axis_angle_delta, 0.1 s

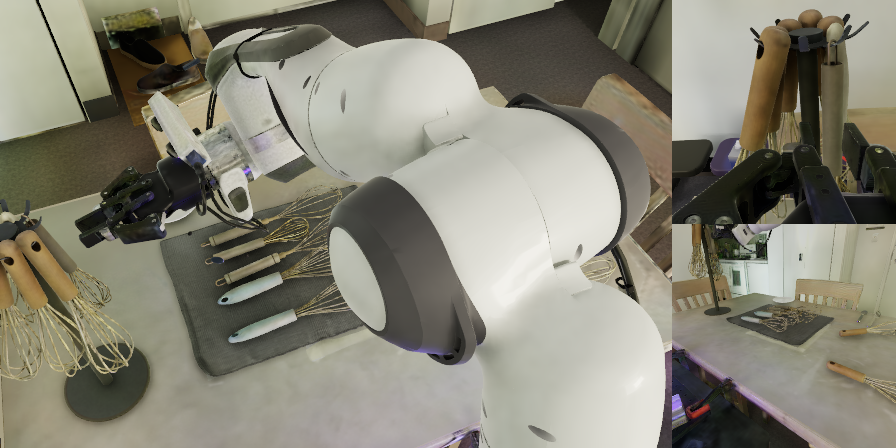R 538 321 359, -13 98 -17, 99 11 -12, 26. Camera -28 204 958, 59 -24 -77, -37 -93 0

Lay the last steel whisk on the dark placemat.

position: 2.2 0.0 -0.8; rotation: 0.43 -0.33 0.84 8.8; gripper: 2.7
